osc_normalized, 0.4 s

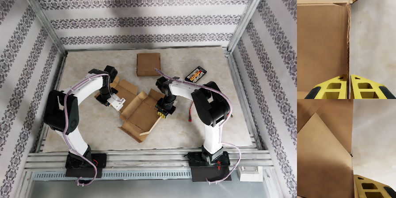R 232 -83 24, -27 25 -93, -59 -80 -4, 2. L 298 203 72, 1 4 -100, -80 59 2, 1. Camera -169 -28 936, 49 2 -87, -1 -100 -2

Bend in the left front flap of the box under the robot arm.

[-0.003, 0.000, -0.006, -0.024, -0.036, -0.001, 1.00, -0.065, -0.082, 0.076, 0.000, 0.000, 0.000, 1.00]
